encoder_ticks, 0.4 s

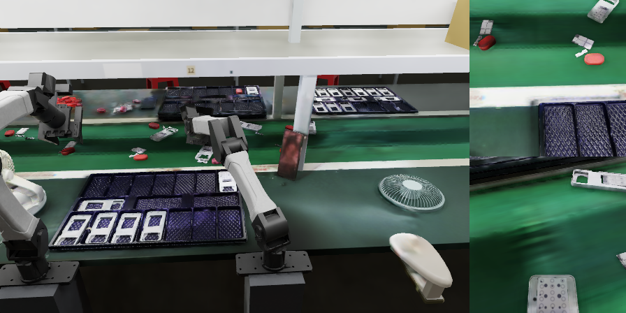R joints 24 152 135 -21 34 26, 634 -115 47, 82 -25 -51, -30 -95 -3, 70. L joints -1 72 71 -41 1 0, 338 302 217, 74 -3 -67, -3 -100 1, 73. Camera -635 -169 677, 88 -5 -48, -6 -100 0
2321,3781,3586,1812,2437,2339,70,2039,2869,2855,1583,2060,2050,73

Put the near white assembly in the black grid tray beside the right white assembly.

2321,3802,3583,1809,2445,2344,70,2039,2869,2855,1583,2060,2050,73
